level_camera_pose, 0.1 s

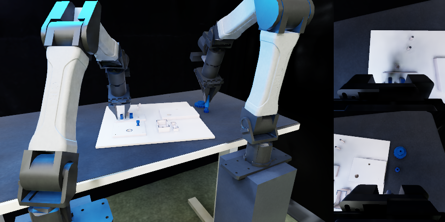R 155 257 815, -12 89 44, 96 -1 28, 13. L -179 315 795, -7 88 47, 99 -1 17, 28. Camera 344, 0 35 94, 100 1 0
R539564454488589544596499528013 L455579449493588547599499517028

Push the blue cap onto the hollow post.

R529564449484590540593500538000 L453567446492587549598499518038
